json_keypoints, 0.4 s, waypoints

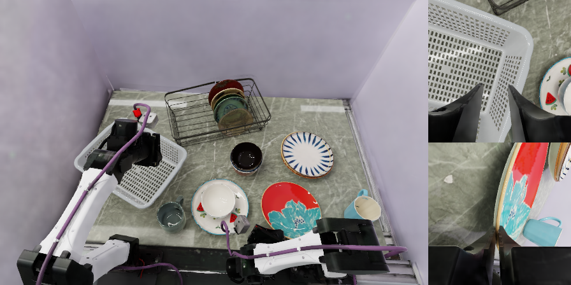R 102 -169 49, 77 -25 -58, 49 -34 80, 5. L 292 245 191, 67 -21 -71, -19 -97 11, 36. Camera -122 24 903, 55 3 -83, 5 -100 -1
{"right": {"points": [9.7, -138.2, 119.0, 96.2, -164.4, 39.1, 108.5, -173.0, 59.1]}, "left": {"points": [211.3, 271.1, 275.7, 286.8, 218.3, 194.0, 297.6, 272.6, 187.8]}}

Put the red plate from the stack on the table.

{"right": {"points": [12.4, -150.1, 108.6, 106.2, -181.4, 39.9, 115.3, -185.6, 57.2]}, "left": {"points": [211.2, 271.0, 275.7, 286.8, 218.4, 194.0, 297.5, 272.5, 187.9]}}
